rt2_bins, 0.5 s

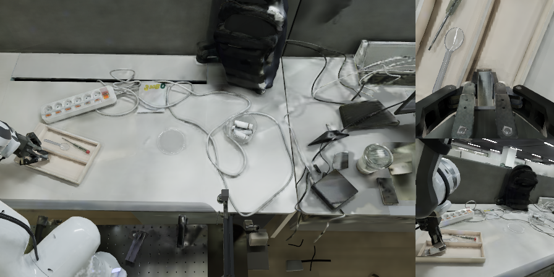R 427 287 34, 2 -32 -95, -100 -4 -1, 21. Camera -40 -352 1150, 44 -1 -90, 0 -100 1

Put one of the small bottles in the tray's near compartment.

0 127 128 128 128 128 128 217
